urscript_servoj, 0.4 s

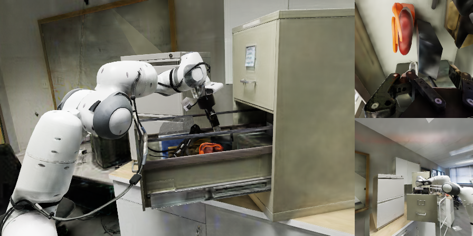R joints -24 24 21 -72 -22 106 51, 716 -160 332, 19 -24 -95, 80 60 1, 61. Camera -198 -579 634, 80 55 -23, 55 -83 -6
servoj([-0.4202, 0.4105, 0.3630, -1.2563, -0.3892, 1.8459, 0.8931])
rq_move(78)

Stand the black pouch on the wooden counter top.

servoj([-0.4169, 0.4084, 0.3584, -1.2803, -0.4164, 1.8849, 0.8811])
rq_move(77)
